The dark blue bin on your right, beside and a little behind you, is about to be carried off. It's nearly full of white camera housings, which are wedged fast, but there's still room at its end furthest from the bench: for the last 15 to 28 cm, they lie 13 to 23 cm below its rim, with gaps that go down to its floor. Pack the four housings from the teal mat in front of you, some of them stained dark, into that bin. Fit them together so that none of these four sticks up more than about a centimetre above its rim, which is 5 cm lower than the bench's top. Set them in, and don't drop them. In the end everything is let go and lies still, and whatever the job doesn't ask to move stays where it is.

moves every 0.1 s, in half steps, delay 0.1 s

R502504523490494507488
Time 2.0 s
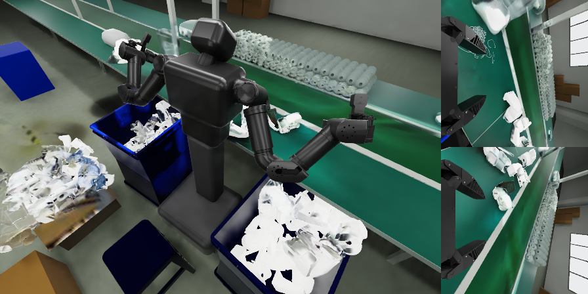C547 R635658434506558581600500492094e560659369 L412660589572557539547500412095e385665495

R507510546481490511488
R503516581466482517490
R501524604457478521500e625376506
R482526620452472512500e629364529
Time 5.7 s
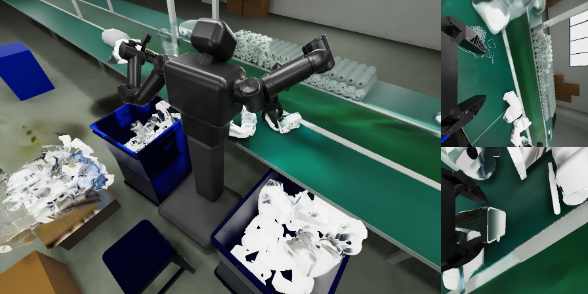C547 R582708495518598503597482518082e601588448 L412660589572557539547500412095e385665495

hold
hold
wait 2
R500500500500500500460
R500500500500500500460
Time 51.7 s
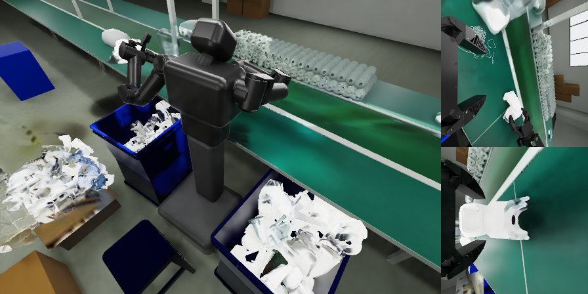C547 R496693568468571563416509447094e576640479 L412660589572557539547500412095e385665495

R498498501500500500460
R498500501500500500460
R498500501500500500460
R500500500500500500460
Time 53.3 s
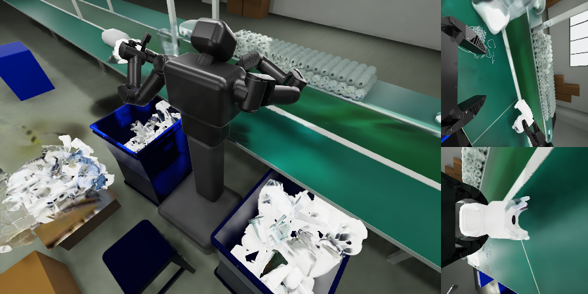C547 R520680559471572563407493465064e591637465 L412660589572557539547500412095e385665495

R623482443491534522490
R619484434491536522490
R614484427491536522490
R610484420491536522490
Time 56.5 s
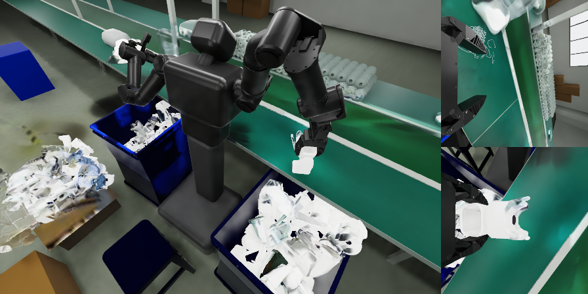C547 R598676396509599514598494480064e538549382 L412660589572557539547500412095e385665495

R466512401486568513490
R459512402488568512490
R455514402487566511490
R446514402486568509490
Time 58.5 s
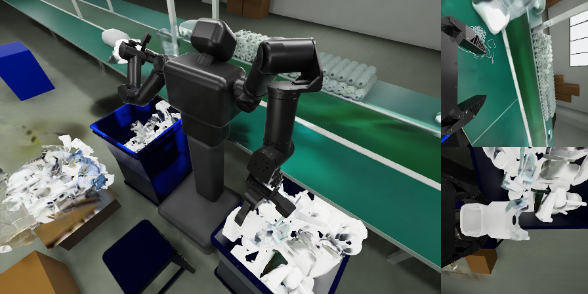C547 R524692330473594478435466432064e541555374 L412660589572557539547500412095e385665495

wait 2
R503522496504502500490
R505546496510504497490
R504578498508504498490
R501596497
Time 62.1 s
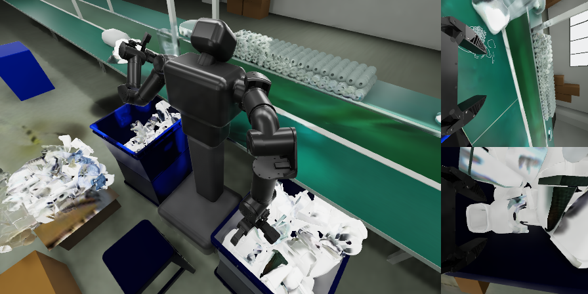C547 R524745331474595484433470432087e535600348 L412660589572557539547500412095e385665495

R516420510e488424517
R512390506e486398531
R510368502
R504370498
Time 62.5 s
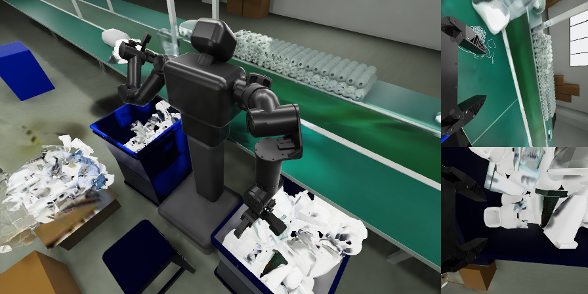C547 R526727333474595484433470432087e534584353 L412660589572557539547500412095e385665495

R501382497
R500414496
R500442496
R500474500
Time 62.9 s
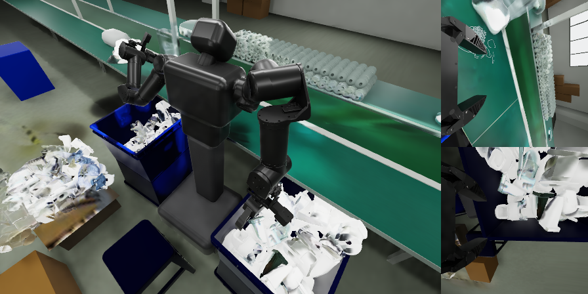C547 R527706333474595484433470432087e534566363 L412660589572557539547500412095e385665495

R499492498e511492508
Re511498504
hold
hold
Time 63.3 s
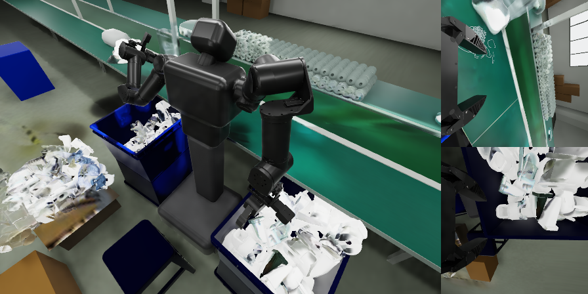C547 R527704333474595484434470432087e535564365 L412660589572557539547500412095e385665495

hold
hold
hold
hold
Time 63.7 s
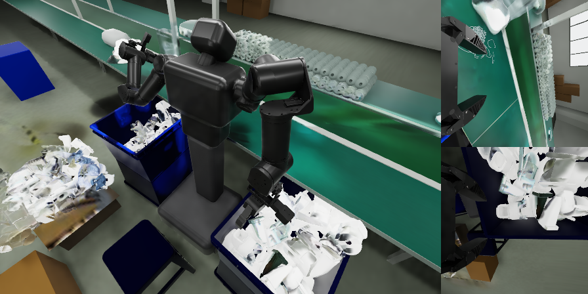C547 R527704333474595484433470432087e535564365 L412660589572557539547500412095e385665495

hold
hold
hold
hold
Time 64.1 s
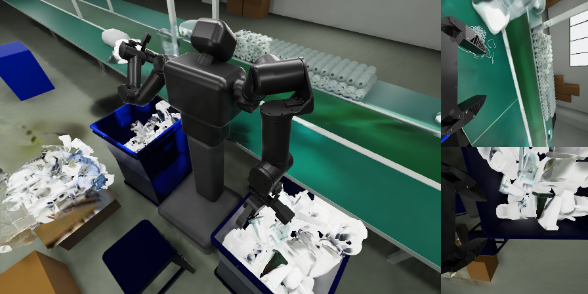C547 R527704333474595484433470432087e535564365 L412660589572557539547500412095e385665495

hold
hold
hold
hold
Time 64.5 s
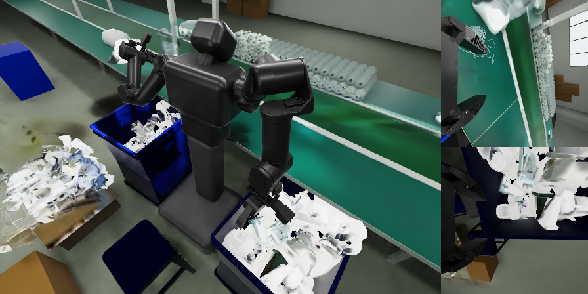C547 R527704333474595484433470432087e535564365 L412660589572557539547500412095e385665495

done
